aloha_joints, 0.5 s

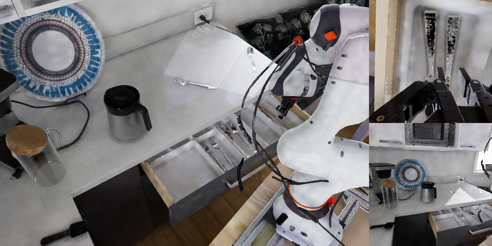R joints -63 35 6 -129 -9 163 -46, 294 -429 -90, 0 1 -100, 7 100 1, 25. Camera -39 558 936, 46 -46 -76, -71 -71 0
[-1.099, 0.606, 0.110, -2.251, -0.157, 2.852, -0.800, 0.28]

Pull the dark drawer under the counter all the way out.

[-1.081, 0.691, 0.115, -2.204, -0.147, 2.872, -0.794, 0.27]
